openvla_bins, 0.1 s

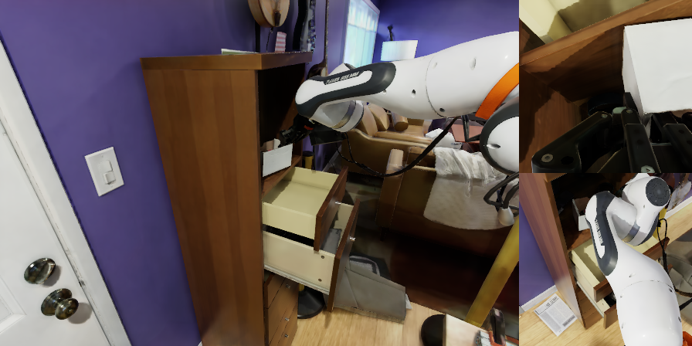R 84 -94 900, -48 51 71, -76 16 -63, 11. Camera 385, -3 -90 -44

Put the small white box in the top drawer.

128 128 128 128 128 128 29
